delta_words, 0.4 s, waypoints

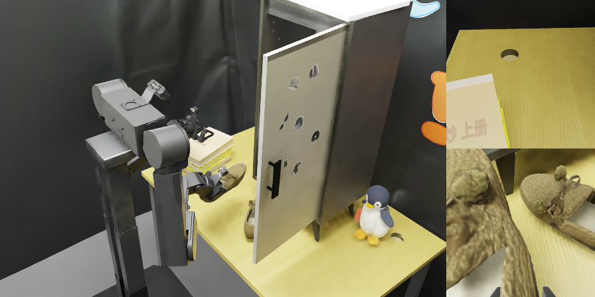R -2 1178 1433, 61 60 52, 43 31 -85, 21. L -82 1114 1787, 74 37 56, 59 2 -81, 99. Camera 1394, 0 56 83, 100 0 0

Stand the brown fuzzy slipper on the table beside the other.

R right 8 down 122 away 57 tipnear 14 ccw 4 tipleft 10 close 21 L close 1
